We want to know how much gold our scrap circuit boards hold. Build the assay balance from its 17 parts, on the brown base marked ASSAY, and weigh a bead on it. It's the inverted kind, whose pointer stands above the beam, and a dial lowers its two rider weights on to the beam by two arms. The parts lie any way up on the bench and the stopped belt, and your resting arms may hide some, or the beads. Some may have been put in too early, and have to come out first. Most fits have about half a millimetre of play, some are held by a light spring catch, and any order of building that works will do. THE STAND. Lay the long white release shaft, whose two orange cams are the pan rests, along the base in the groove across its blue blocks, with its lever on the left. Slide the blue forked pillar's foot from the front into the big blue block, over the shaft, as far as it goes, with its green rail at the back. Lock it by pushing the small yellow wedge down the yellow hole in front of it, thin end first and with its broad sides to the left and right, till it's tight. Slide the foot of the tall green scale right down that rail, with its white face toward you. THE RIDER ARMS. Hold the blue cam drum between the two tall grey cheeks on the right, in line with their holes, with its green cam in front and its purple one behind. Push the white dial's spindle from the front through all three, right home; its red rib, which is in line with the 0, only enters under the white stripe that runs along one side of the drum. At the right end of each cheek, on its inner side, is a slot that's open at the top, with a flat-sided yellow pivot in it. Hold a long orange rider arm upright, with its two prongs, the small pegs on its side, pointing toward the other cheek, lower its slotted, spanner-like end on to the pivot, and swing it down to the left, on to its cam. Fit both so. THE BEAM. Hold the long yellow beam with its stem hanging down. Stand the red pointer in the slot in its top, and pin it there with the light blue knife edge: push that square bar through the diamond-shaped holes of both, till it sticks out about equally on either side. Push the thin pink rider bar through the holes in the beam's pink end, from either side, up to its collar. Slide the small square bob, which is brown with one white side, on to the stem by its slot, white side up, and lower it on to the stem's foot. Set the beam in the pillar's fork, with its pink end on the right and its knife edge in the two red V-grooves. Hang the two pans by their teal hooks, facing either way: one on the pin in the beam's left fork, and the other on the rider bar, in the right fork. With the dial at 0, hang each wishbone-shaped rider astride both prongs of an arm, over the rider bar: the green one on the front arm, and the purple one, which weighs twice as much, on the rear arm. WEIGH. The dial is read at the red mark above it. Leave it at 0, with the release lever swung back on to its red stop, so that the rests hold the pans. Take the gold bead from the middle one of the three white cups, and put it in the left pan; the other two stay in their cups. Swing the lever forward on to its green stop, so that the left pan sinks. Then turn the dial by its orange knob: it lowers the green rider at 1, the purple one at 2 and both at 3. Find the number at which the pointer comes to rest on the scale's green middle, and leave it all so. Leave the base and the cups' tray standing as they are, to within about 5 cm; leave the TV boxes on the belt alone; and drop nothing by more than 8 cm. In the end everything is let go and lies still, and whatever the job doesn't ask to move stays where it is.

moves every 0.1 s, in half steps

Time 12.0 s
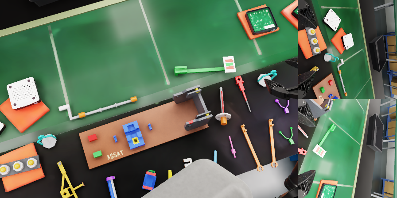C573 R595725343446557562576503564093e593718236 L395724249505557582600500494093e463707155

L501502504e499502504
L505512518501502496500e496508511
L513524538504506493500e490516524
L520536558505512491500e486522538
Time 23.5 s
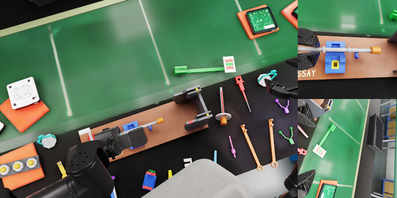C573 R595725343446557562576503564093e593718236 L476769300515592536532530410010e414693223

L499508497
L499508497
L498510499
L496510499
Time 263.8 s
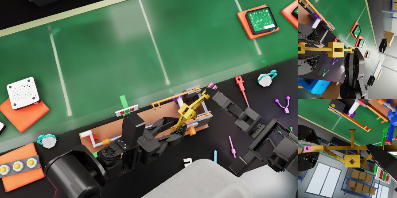C573 R543710321436530571457410500014e649643253 L525720299575543549564469429023e437714205

Le491496501
Le489494501
hold
hold
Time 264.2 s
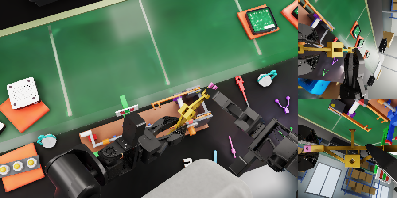C573 R543710321436530571457410500014e649643253 L526720299575543549564469429023e436714205

L500500500500500500477
L500500500500500500477
L500500500500500500486
L500500500500500500493
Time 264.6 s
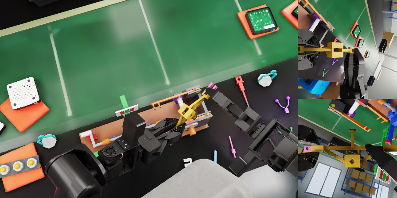C573 R543710321436530571457410500014e649643253 L526720299575543549564470429008e436714205

L500500500500500500493
L500500500500500500493
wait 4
R500500500500500500514
R500500500500500500510
R500500500500500500508
hold
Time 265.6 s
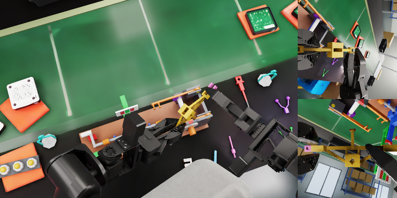C573 R543710321436530571457410500022e649643253 L526720299575543549564470429008e436714205

hold
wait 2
R507496492
R516492482
R519494479
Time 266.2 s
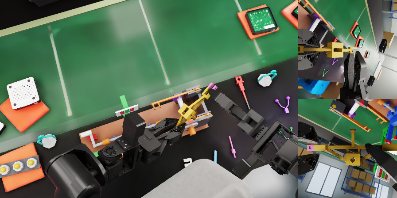C573 R545709319436530571457410500023e650640250 L526720299575543549564470429008e436714205

R519494479
R519494479
R519494479
R517494478
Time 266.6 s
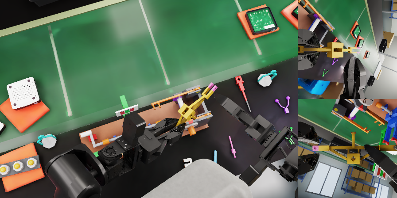C573 R548708315436530571457410500023e650635245 L526720299575543549564470429008e436714205

R514496481
R507476490
R503456497
R501442503
